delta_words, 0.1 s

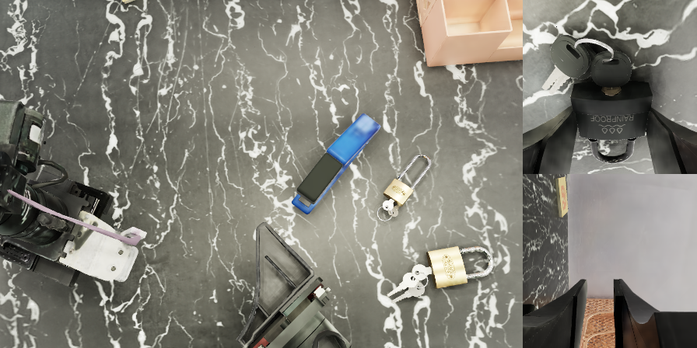R 3 609 76, -70 1 72, -3 -100 0, 23. L -252 732 109, 19 98 -7, -35 1 -94, 55. Camera 750, 1 97 24, 100 -1 0

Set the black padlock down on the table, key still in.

R close 1 L right 3 near 7 tipnear 2 cw 2 tipright 3 close 41
